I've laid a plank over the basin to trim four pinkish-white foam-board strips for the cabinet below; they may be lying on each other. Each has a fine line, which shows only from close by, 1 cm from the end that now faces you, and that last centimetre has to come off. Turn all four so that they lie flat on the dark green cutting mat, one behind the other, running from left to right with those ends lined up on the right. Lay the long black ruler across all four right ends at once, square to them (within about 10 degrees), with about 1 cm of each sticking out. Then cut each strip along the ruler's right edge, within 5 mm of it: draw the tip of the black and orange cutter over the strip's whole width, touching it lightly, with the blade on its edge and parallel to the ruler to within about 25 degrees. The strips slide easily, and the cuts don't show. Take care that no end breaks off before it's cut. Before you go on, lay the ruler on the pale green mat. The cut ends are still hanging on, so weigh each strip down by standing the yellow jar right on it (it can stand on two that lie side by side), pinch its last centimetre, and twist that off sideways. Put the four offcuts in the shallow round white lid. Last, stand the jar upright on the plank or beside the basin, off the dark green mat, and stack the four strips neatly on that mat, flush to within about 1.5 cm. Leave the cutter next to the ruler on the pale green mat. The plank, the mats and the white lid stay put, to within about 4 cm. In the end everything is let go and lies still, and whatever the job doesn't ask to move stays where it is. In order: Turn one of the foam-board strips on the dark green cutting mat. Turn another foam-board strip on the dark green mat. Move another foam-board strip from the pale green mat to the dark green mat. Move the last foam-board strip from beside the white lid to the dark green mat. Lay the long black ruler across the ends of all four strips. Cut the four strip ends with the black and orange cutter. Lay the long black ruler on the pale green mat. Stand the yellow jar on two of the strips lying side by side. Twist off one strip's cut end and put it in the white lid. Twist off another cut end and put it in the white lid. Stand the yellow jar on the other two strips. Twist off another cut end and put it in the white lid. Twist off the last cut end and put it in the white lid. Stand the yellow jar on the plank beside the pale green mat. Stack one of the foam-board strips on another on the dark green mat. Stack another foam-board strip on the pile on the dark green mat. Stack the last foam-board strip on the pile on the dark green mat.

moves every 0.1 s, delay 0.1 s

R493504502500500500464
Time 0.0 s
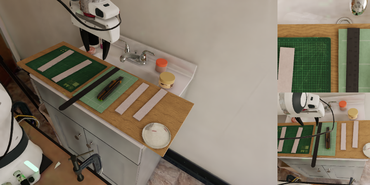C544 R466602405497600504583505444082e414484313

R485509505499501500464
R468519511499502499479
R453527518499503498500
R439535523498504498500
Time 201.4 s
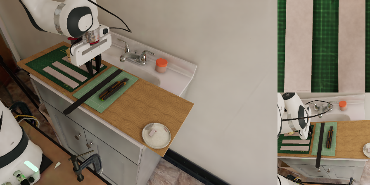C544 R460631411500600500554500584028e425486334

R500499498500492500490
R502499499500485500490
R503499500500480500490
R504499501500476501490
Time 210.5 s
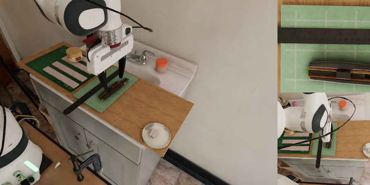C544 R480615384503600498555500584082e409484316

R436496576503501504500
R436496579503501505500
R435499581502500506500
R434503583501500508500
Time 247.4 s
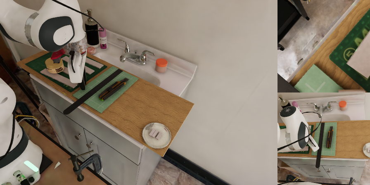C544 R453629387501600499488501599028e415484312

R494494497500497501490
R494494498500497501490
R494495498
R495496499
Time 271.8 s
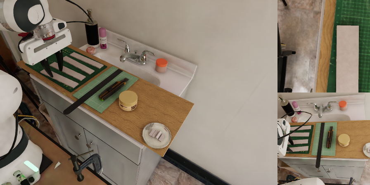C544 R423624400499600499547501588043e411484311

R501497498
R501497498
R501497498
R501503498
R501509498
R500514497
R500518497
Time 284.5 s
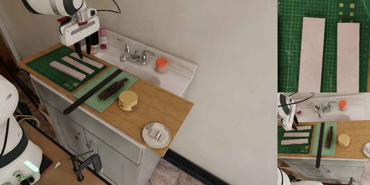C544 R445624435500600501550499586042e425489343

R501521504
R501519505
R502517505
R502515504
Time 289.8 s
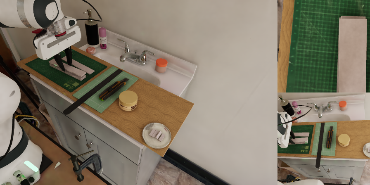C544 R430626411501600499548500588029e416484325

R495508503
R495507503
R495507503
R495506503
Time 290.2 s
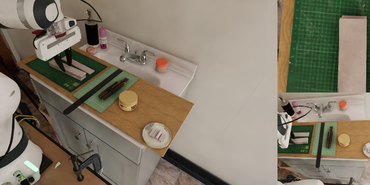C544 R430626411501600500548500588029e416484326

R495506504
R495506503
R497504502
R499502502
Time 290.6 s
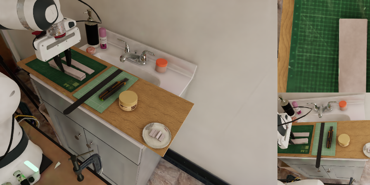C544 R428628412500600500548500587029e416485327

R502500502
R502498502
R502498502
R501498502
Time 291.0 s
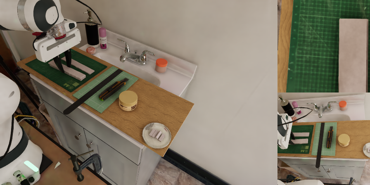C544 R428628412500600500549500587029e417485328

R500498502
hold
hold
hold
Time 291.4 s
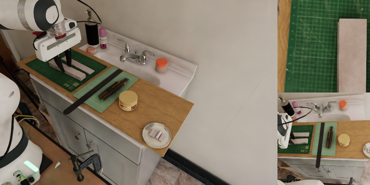C544 R428628412500600501549500587029e417485328

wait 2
R500500499499500500514
R500500499499500500514
R500500499499500500508
hold
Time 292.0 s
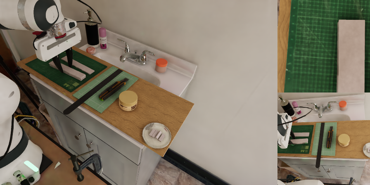C544 R428628412500600500549500587042e417485328

hold
hold
R500492500
R501484501
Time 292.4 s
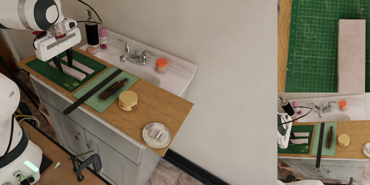C544 R428628412500600500549501587042e417485328

R509480513500502500500
R517477524501504499500
R522483528501504499500
R524491528501505499500
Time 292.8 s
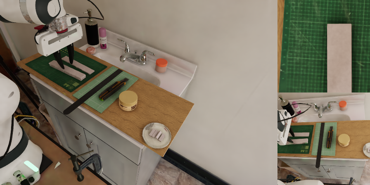C544 R431623418499600500552501586042e417485328

R520501522500504499500
R517507517500503499500
R513508512
R511506508
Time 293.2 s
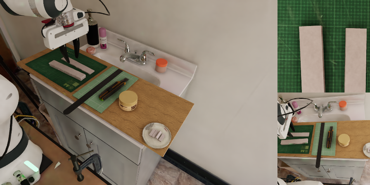C544 R435622423498600500555501584042e419485331

R510503506
R509502503
R508501502
R508501501
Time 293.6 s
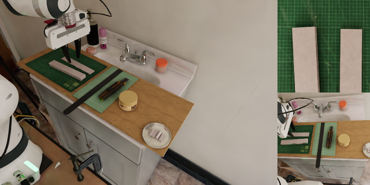C544 R435623424498600500555501584042e420486333

R508501501
R507501501
R504501501
R501501501
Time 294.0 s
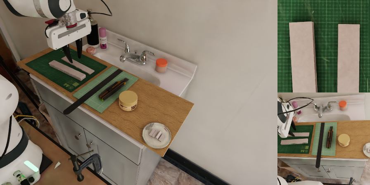C544 R437623424500600500555500583042e420486333

R499501502
R498501502
R498500501
hold
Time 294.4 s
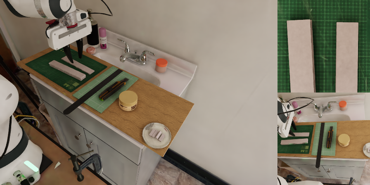C544 R437623425500600500555500584042e420486334

hold
hold
hold
hold
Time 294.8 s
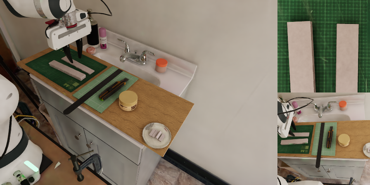C544 R437623425500600500555500584042e421486334

R500505500
R500511500
R500515499
R500519499
R500518498
R500515498
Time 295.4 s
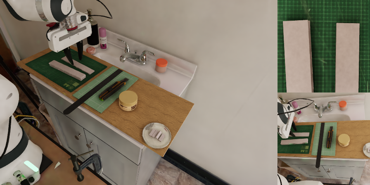C544 R437626425500600501555499584042e421487337

R500511498
R500508498
R500506498
R501505498
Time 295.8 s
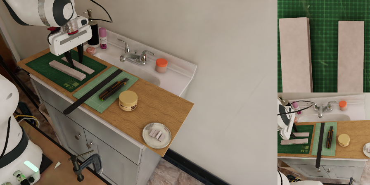C544 R437630425500600500555500584042e423488340

R501504498
R501503498
R500502498
R500501498
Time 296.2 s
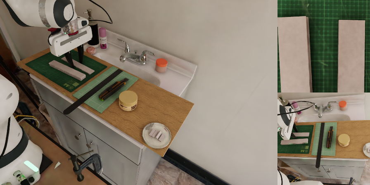C544 R437631425500600500555500584042e423488340

R500501498
R500501498
R500501498
R500501498
R500501498
R500500498
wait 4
R501499500500501500480
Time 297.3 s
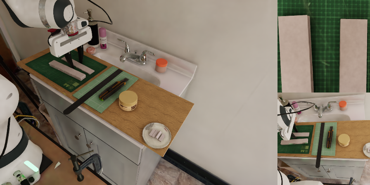C544 R437631425500600500555500584042e423488340

R501499500500501500480
R501499500500500500491
R501499499500500500494
R501499499500500500494
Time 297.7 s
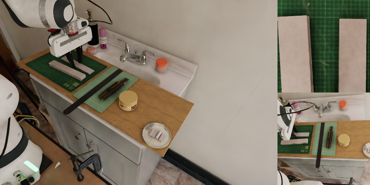C544 R437631425500600500555500583029e423488340

R501499499500500500494
R501499499500500500504
hold
R500490500
R499482500
R493471490500498500500
R486461480499497500500
R478466469499495501500
R471474461499494502500
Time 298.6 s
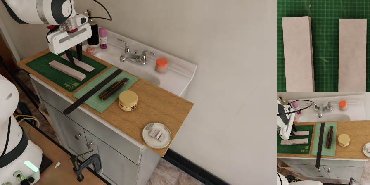C544 R436625423502600500554499584029e420486334

R472488462500494502500
R475498467500495502500
R481504478500496502500
R486507489501497503500
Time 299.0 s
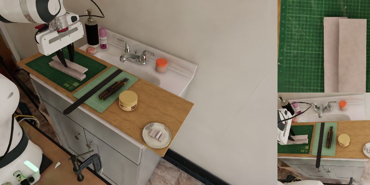C544 R431624413503600499551499586029e416484326

R490507496501498503500
R491506500501499503500
R492505502501499503500
R492505503500499503500
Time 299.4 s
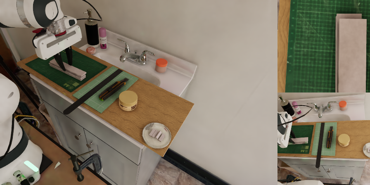C544 R430626411503600500550499586029e416484325

R492505503500499503500
R492504503500499503500
R492504503500499503500
R492504504500499503500
R492504504500499503500
R493504504500499503500
R494503503
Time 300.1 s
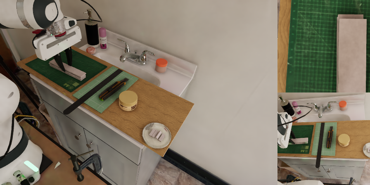C544 R429627411501600500550499587029e416484325

R496501503
R498499503
R500498503
R501498503
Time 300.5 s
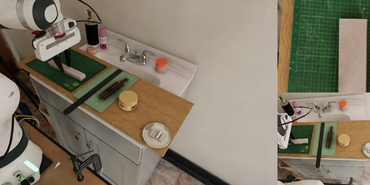C544 R428627412500600500549500587029e416484326

R501499501
hold
hold
hold
R501500499500500500514
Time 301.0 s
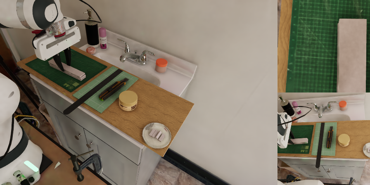C544 R428627412500600500549500587029e416484326

R501500499500500500514
R501499499500500500508
hold
hold
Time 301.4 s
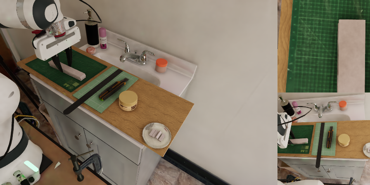C544 R428627412500600500549500587042e416484326

hold
R500491499
R499482498
R498460496
R497439494
R497423492
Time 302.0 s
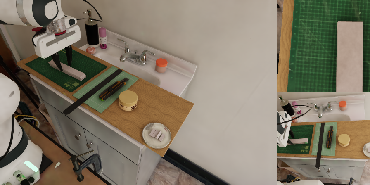C544 R428622413498600498549503587042e415484322

R497416490
R498429489502500498500
R499445488
R500469490
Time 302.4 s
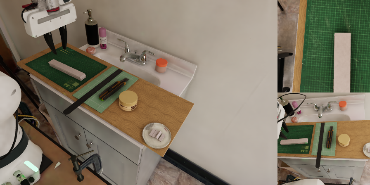C544 R427600412499600499549501587042e410484308

R501486492
R502495494
R502498495
R502498495
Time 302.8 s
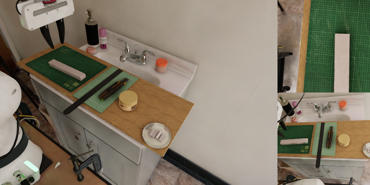C544 R427597411499600500549501587042e409485303

R501498495
R501498496
R501497496
R501497497
R501497497
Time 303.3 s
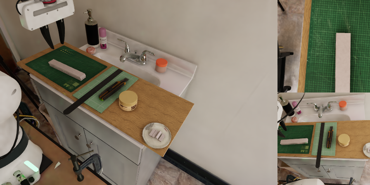C544 R427597411499600499549501587042e409485302

R501498497
R501499498
R501501498
hold
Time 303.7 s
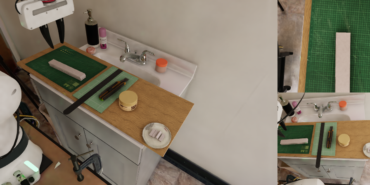C544 R427596410499600500549501587042e409485301

hold
hold
hold
hold
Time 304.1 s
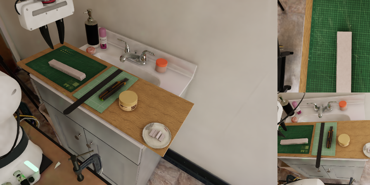C544 R427597410499600499549501587042e408485301

hold
hold
hold
hold
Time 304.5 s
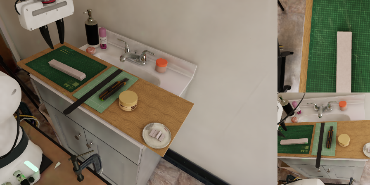C544 R427597410499600499549501587042e408485301

hold
hold
hold
hold
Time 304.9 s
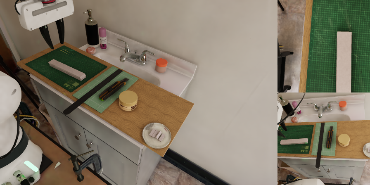C544 R427597410499600500549501587042e408485301

hold
hold
hold
hold
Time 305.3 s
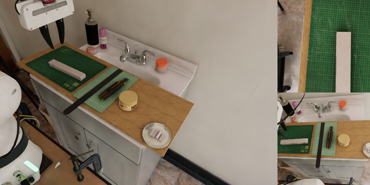C544 R427597410499600500549500587042e408485301

done
